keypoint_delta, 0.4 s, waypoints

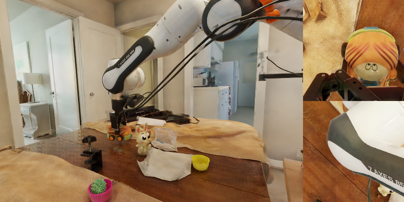R -160 231 746, -3 99 16, -25 14 -96, 74. Camera 294, 0 12 99, 100 3 0

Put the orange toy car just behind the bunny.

R534495469518509449506495539
